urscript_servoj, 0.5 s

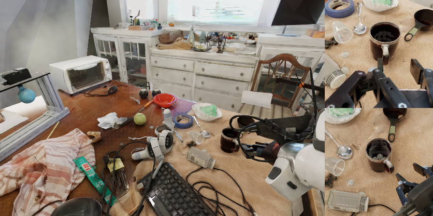R joints 12 -7 28 -166 -71 122 -27, 327 36 123, 48 -68 -55, -80 -60 4, 46. Camera 377 526 514, 45 -73 -52, -85 -52 -1
servoj([0.2031, -0.1143, 0.4878, -2.9048, -1.2469, 2.1369, -0.4785])
rq_move(122)

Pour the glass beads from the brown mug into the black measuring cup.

servoj([0.2317, 0.0406, 0.5287, -2.8902, -1.3721, 1.9944, -0.2618])
rq_move(123)
